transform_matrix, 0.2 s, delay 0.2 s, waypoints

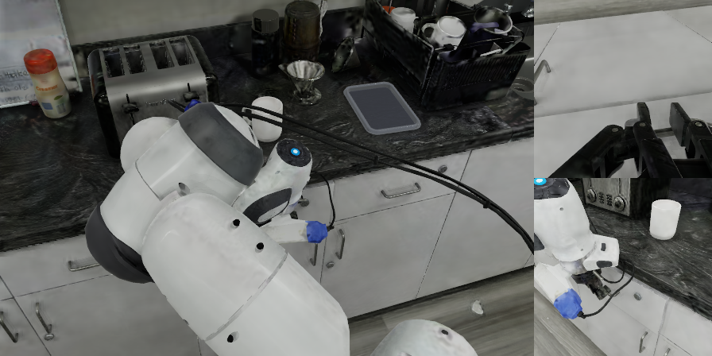R 615 -61 -133, 26 9 -96, 9 99 12, 26. Camera -114 160 773, 70 -22 -68, -30 -95 0
matrix: -0.962 0.089 0.259 0.615 0.117 0.989 0.094 -0.061 -0.248 0.121 -0.961 -0.133; gripper: 0.026

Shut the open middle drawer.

matrix: -0.963 0.089 0.256 0.638 0.118 0.988 0.102 -0.061 -0.243 0.128 -0.961 -0.139
